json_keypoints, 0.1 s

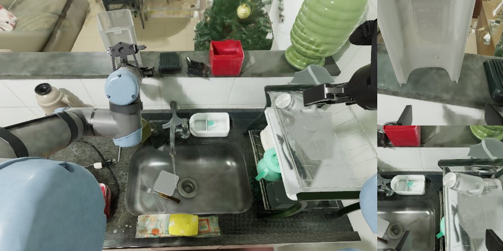R 373 -339 547, 49 -2 -87, -1 -100 2, 88. L 674 146 361, 81 12 -58, 17 -99 3, 87. Camera 83 -30 901, 55 -2 -84, -3 -100 1
{"right": {"points": [315.1, -336.5, 651.5, 373.6, -285.0, 545.6, 373.1, -392.6, 547.7]}, "left": {"points": [577.3, 131.9, 430.3, 683.2, 93.0, 362.8, 665.4, 198.7, 359.3]}}

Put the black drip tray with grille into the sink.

{"left": {"points": [552.5, 67.9, 463.0, 644.4, 22.2, 380.8, 630.4, 128.8, 376.2]}}
